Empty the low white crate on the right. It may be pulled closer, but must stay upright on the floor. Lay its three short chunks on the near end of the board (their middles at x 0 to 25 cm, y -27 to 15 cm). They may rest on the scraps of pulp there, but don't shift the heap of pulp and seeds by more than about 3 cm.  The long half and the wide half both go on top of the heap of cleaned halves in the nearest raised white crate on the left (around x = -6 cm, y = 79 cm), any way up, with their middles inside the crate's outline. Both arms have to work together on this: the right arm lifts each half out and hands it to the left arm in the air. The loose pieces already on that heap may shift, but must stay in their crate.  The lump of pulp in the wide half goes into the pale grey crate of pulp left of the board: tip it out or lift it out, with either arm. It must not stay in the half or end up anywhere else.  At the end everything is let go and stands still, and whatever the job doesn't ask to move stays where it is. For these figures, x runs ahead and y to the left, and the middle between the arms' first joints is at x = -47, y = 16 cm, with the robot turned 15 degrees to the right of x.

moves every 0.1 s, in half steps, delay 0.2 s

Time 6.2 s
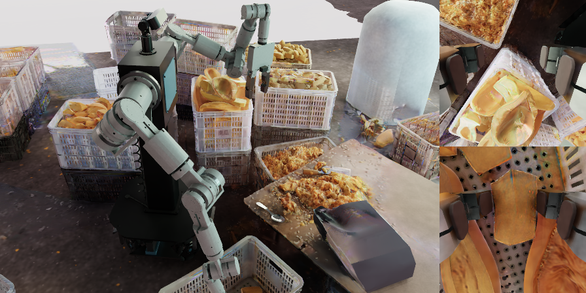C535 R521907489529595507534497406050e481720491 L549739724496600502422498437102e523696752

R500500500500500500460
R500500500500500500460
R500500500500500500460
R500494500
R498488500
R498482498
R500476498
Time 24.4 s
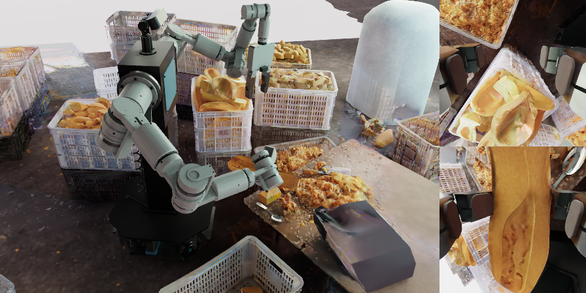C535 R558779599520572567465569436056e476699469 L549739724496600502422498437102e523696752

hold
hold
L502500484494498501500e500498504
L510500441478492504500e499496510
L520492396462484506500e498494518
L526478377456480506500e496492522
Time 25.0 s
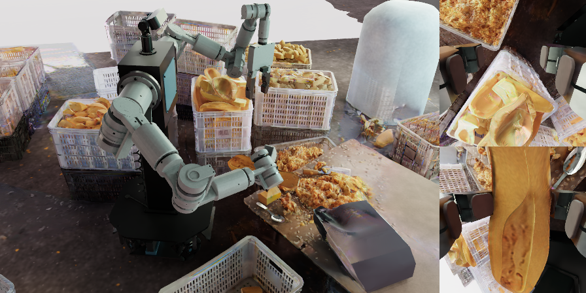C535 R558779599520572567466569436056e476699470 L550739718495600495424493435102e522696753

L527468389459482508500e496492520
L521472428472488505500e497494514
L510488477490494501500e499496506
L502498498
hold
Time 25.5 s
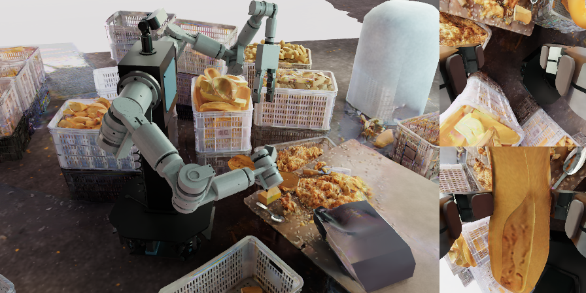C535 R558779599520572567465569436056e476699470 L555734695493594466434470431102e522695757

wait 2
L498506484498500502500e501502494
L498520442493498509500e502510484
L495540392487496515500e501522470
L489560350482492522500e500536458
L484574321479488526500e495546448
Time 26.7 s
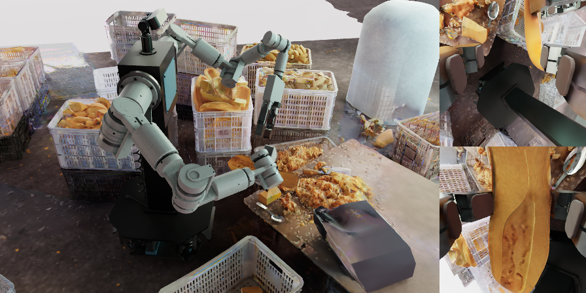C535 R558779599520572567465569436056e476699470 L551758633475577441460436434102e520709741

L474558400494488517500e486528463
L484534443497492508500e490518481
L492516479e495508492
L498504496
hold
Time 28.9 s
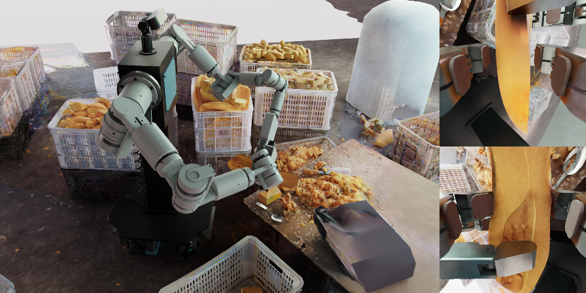C535 R558779599520572567465569436055e476699470 L542781600471570434472429436088e514720725

L495512488
L495510490500500500474e504494502
L495510490500500500470e504494504
L497510494500500500505
L497508494
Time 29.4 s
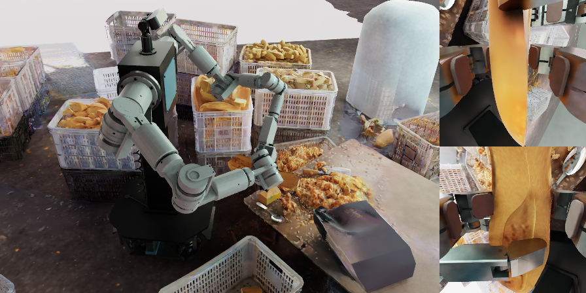C535 R558779599520572567465569437055e476699470 L540783596471569434472428436052e514720724

L497508494500500500476
L497508494500500500472
L496508496502500500491
L497506494500500500505
L500506496500500502507
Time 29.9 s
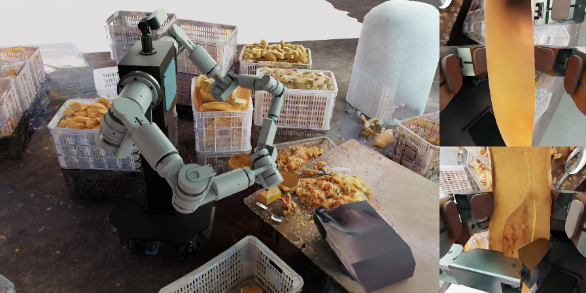C535 R559778601521571567464570438055e476699470 L539784594471569434472428437023e514720724

L498504496e506492503
L498504496500500500488e507492507
L500506500502500500485
L500504500502498500490
L500506500500498500491
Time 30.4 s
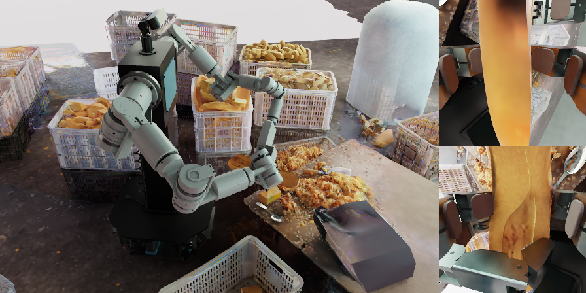C535 R558779600520572567465569437055e476699470 L539786593471569434472428437022e514720724

L500506498500500500491
L498504498
L500502498
L500504498
L500506498
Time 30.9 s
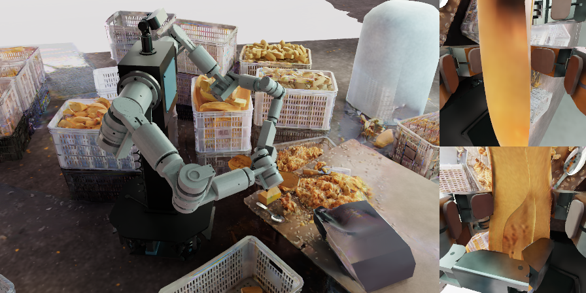C535 R558779600520572567466569436055e476699470 L539786592471569434472428437022e514719723

L498506498e505494506
L498504498e507492507
L500504502
hold
hold
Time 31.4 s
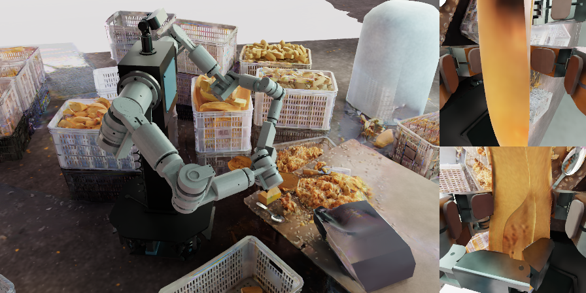C535 R558780599520572566466569436055e476699470 L539787591472569434471428437022e515719724

L500504500
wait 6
R500500500502500502540
R500498500502500502540
R500498500500500500540
R498500500500500498513
R498496496500500500525
R497494492
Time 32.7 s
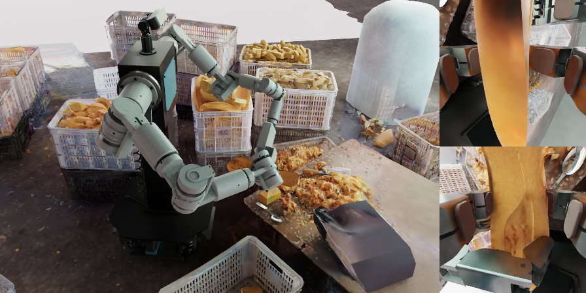C535 R558779599521571567465569437100e475699469 L539788592472570434472428436021e515719724

R497486488
R494482482
R496480478
R496480480
R496480480
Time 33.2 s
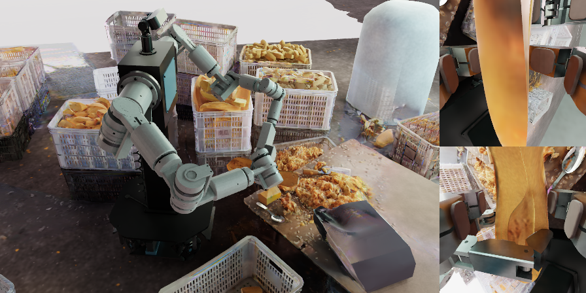C535 R556775597520571567465569437101e474697467 L538788592471570435472429436021e515719724

R496480480
R496480480
R496482478
R494484479500500498460
R494482479500500498460
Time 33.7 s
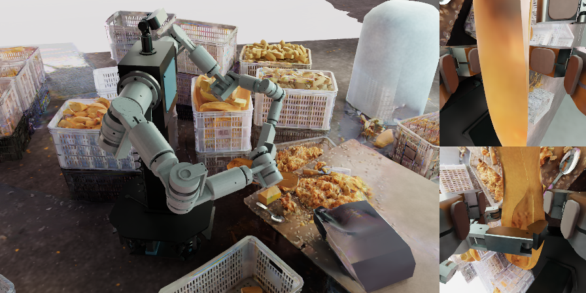C535 R556769592520571567465569437101e472694464 L538790593471571435473429435021e514719724

R497490486
R501498494500498500495
hold
R500502498498500498506
hold
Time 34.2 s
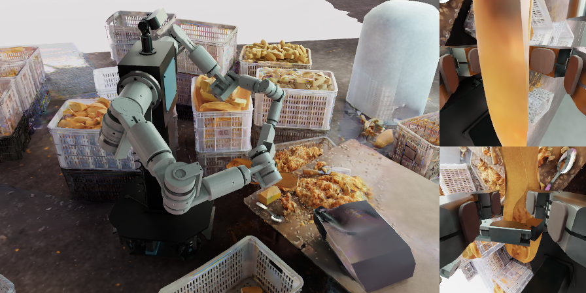C535 R554766590520571568465570437058e470693462 L538790593471571435473429435021e514719724

hold
hold
hold
hold
hold
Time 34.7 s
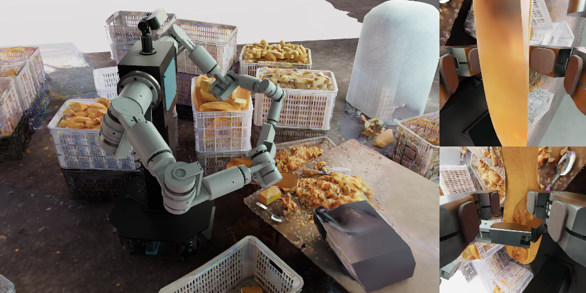C535 R555766590520571567465570437058e470692462 L538790593471571435473429435021e514719724

hold
hold
hold
hold
hold
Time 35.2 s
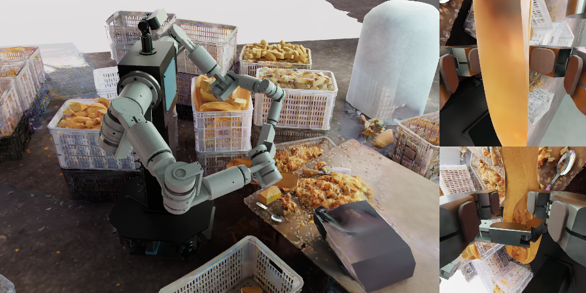C535 R555766590520571567465570437056e470692462 L538790593471571435473429435021e514719724

hold
hold
hold
L512500519502500498490e503496508
L549502571509498493490e511486531
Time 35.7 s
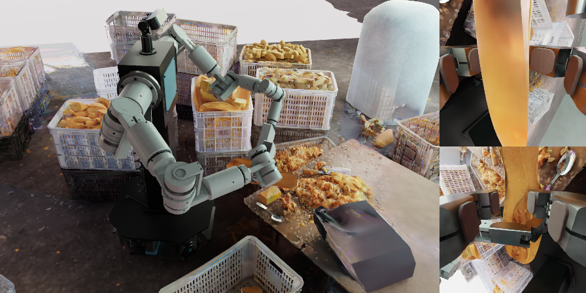C535 R555766590520571567465570437057e470692462 L538790593471571435473429435021e515718726

L599498641517498486490e520472560
L640484711524496478490e525456588
L666460771531492473490e523444612
L601468671519494484490e513462569
L602448697520492482490e508454580
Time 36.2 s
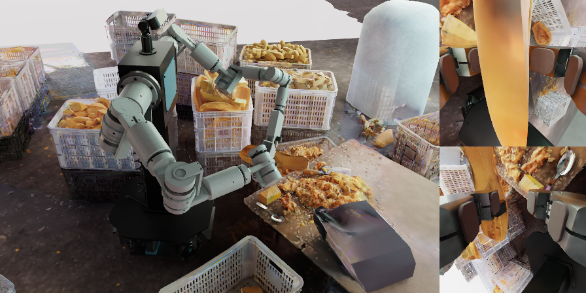C535 R555766590520571567465570437057e470692462 L564787636483584449465447423021e518711740

L624408811536488474490e504428618
L595428724524486481490e500446584
L569408728522486484490e492442583
L559360830536482480490e479416613
L547392730524482483490e484438580
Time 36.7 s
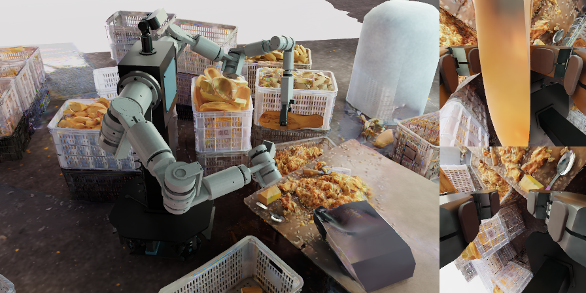C535 R555766590520571567465570437057e470692462 L585770694500595468463470412021e519696764

L509392706521484488490e473446573
L480352785529478487490e457428595
L489392696519480488490e466450566
L470406660515482490490e465460556
L443390691519480492490e456452563
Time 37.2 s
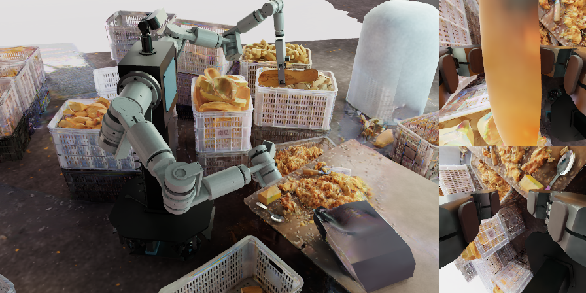C535 R555766590520571567465570437057e470692462 L590736760518598493479497402021e512680786

L441392677515478490490e456454559
L459436597508488495490e471474533
L485476536504494498490e489490513
L499496508
hold
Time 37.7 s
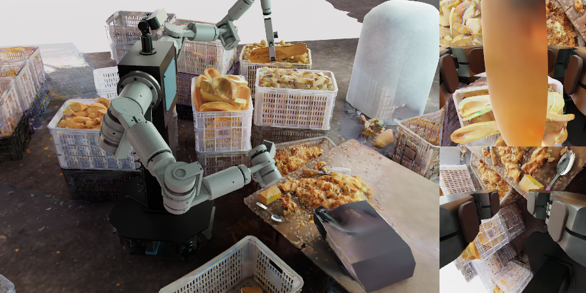C535 R555766590520571567465570437057e470692462 L578718791521598506490508401020e504672796

hold
hold
L495504513502498502490e493498509
L480516544508492503490e475492529
L458534585517482508490e451486551
L432554619523476514490e428474567
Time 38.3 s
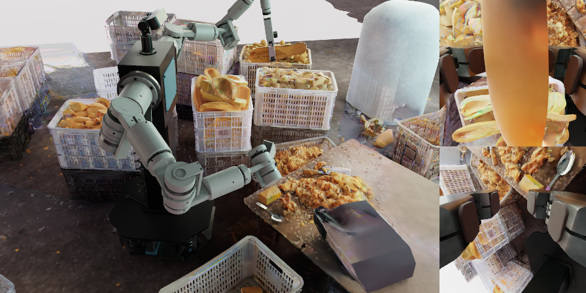C535 R555766590520571567465570437057e470692462 L577719795520597509493511401020e500670800

L400572641526472520490e407464576
L362584650524468524490e395454573
L326590654523464528490e386446566
L297588641521462530490e389442551
L287578620517464530490e397442536
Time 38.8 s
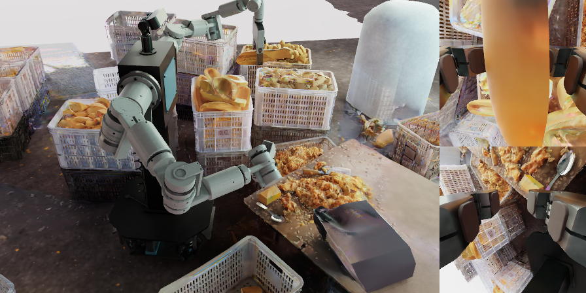C535 R555766590520571567465570437057e470692462 L548738830498595532515532406020e479661815

L300562590513468529490e416446520
L337542561508472521490e437458510
L395520537505482512490e456472506
L457506514502494504490e482490502
L492500503
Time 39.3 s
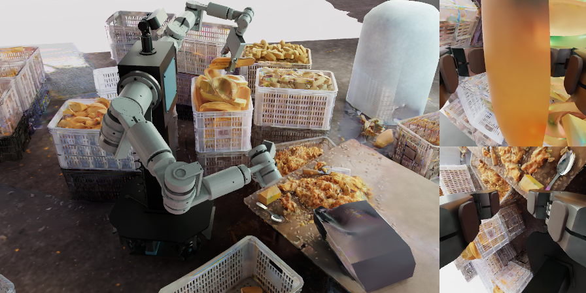C535 R555766590520571567465570437057e470692462 L503753851468587537530547417020e460650822

hold
hold
hold
L500508500
L498518498
L498522498502498502490
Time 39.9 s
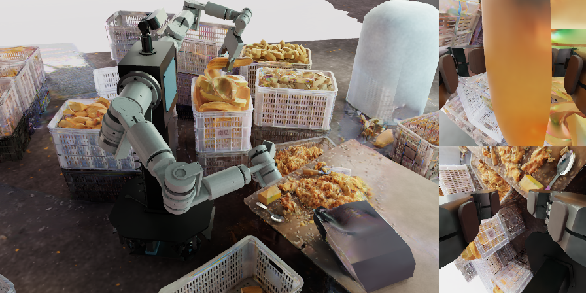C535 R555766590520571567465570437057e470692462 L503753851469588537531546417020e458649822

L498524498
L500528496
L500528496
L498526496
L498526496502498500490
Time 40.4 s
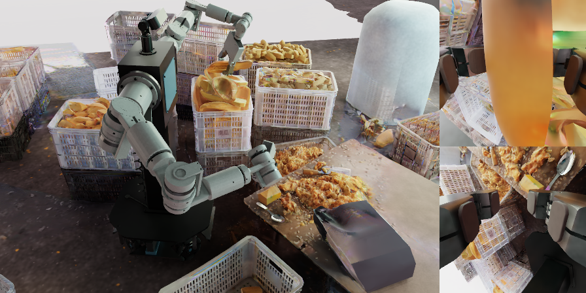C535 R555766590520571567465570437057e470692462 L503760850469587538531547417020e459650822

L498520498502498500514
L500518498500500500505
L500508498500500500527
L500500498500500500520
L504494496500500500535
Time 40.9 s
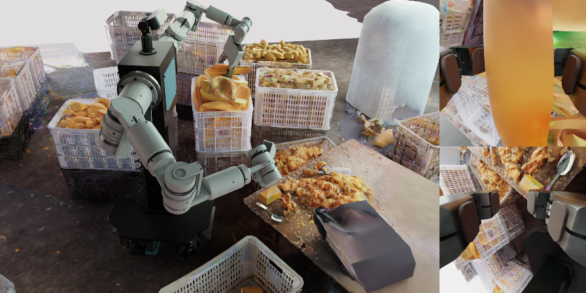C535 R555766590520571567465570437057e470692462 L503764849468587538532548418033e460650822

L504492496500500500527
L505488493500500500540
L507484491500500500531
L509482489500500500522
L509482489498502500512e504518500
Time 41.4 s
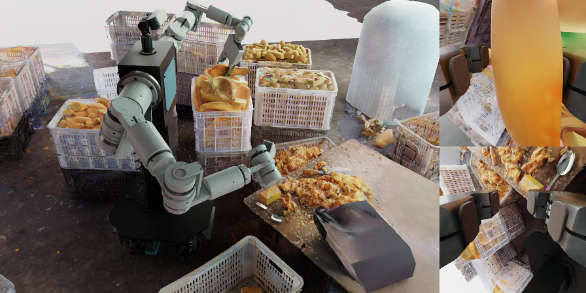C535 R555766590520571567465570437057e470692462 L503761850467586540533550420088e461651822

L511482489498502500506e504520502
L505484489
L507480489
L511478487
L511478489
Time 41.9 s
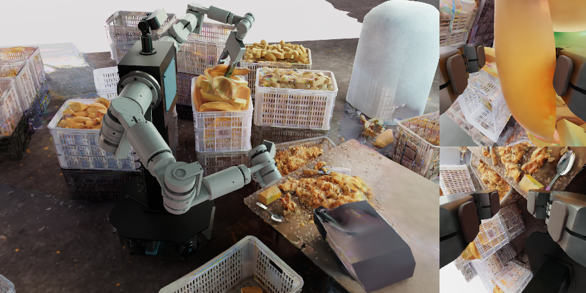C535 R555766590520571567465570437057e470692462 L505756846467586539532549419100e462654822

L511478489
L511478487
L511476487
L511478489
L513478489
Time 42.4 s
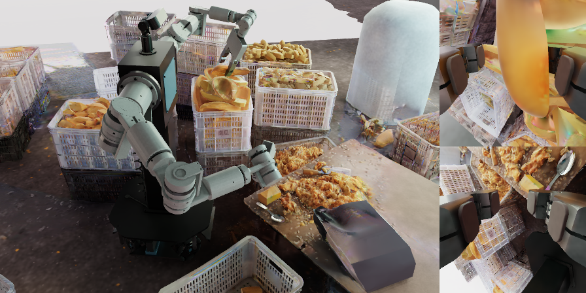C535 R555766590520571567465570437057e470692462 L507750843467586538531548418101e465657821

L511478487
L511478487
L511476489
L513476489
L511480489
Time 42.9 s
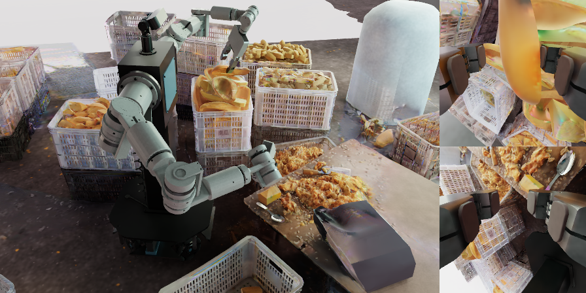C535 R555766590520571567465570437057e470692462 L509744840467586538531548418102e469659820

L509484489e508498497
L506492495e502494500
L504496498
L500500500
hold
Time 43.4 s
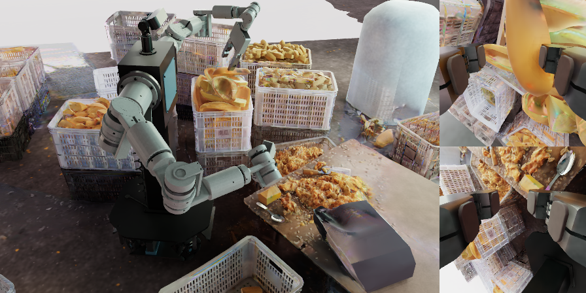C535 R555766590520571567465570437057e470692462 L512740839468586539532548418100e471660819

hold
hold
hold
hold
hold
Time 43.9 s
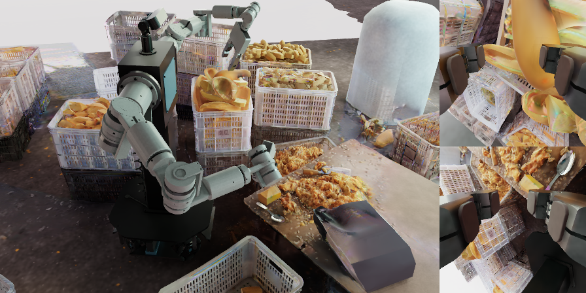C535 R555766590520571567465570437057e470692462 L512740839468586539532548418102e471660819

hold
hold
hold
hold
hold
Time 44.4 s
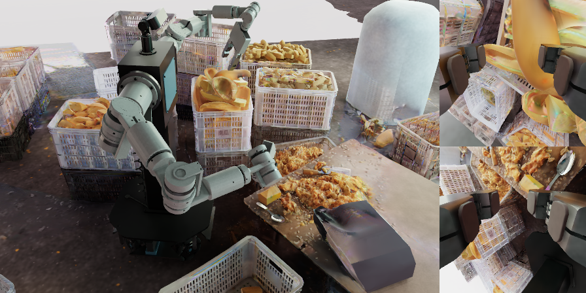C535 R555766590520571567465570437057e470692462 L512740839468586539532548418102e471660819

hold
hold
hold
hold
hold
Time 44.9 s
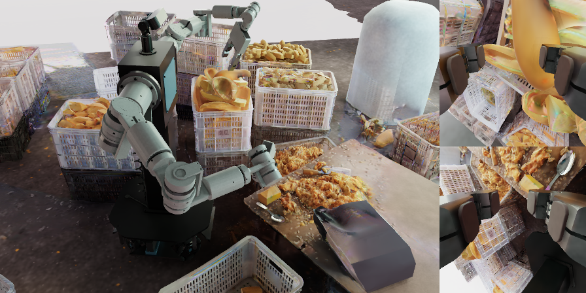C535 R555766590520571567465570437057e470692462 L512740839468586539532548418099e471660819

hold
hold
hold
hold
hold
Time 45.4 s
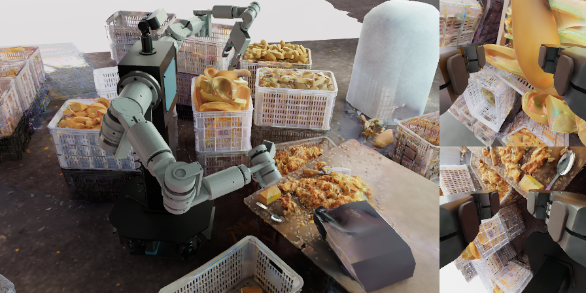C535 R555766590520571567465570437057e470692462 L512740839468586539532548418102e471660819

hold
hold
hold
hold
hold
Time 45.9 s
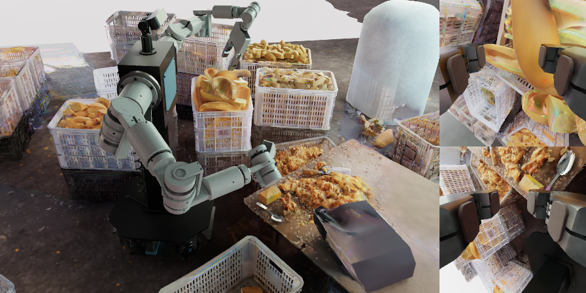C535 R555766590520571567465570437057e470692462 L512740839468586539532548418100e471660819

hold
hold
hold
hold
hold
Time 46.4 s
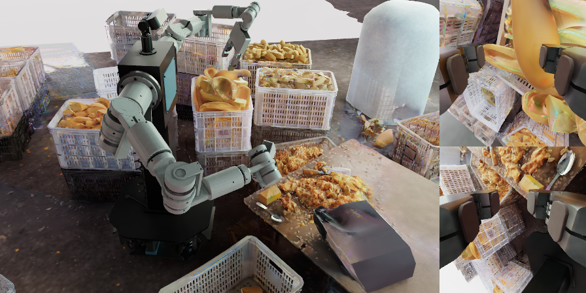C535 R555766590520571567465570437057e470692462 L512740839468586539532548418101e471660819

hold
hold
hold
hold
hold
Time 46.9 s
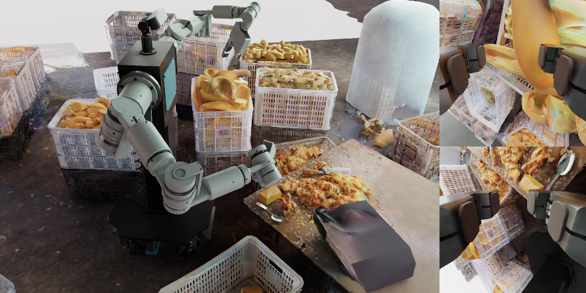C535 R555766590520571567465570437057e470692462 L512740839468586539532548418102e471660819

hold
hold
hold
hold
hold
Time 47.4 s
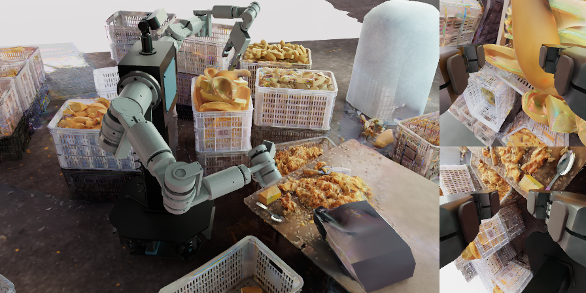C535 R555766590520571567465570437057e470692462 L512740839468586539532548418099e471660819

hold
hold
hold
hold
hold
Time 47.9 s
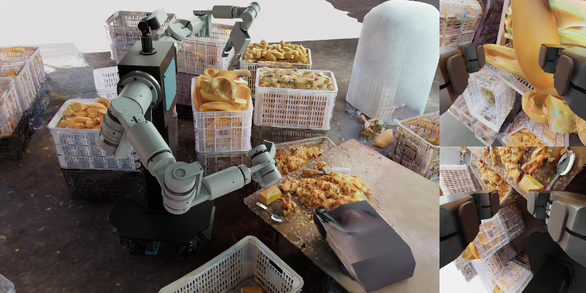C535 R555766590520571567465570437057e470692462 L512740839468586539532548418102e471660819

hold
hold
hold
hold
hold
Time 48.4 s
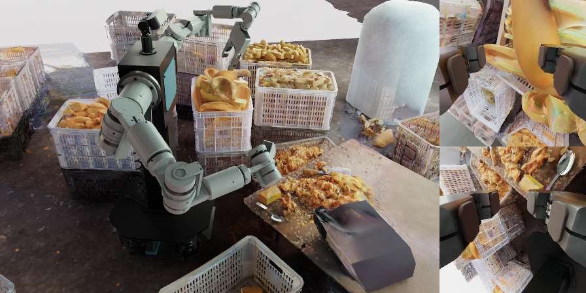C535 R555766590520571567465570437057e470692462 L512740839468586539532548418101e471660819

hold
hold
hold
hold
R500512496e500504502
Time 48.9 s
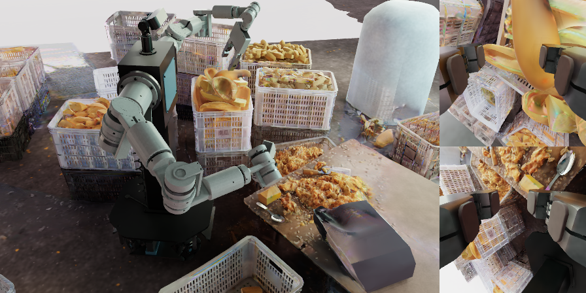C535 R555766590520571567465570437057e470692462 L512740839468586539532548418100e471660819

R494546480492500503500e500508502
R486592457482498504500e500510504
R473634434474498505500e498516504
R459668412466496505500e494522505
R445692389461494508500e495526507
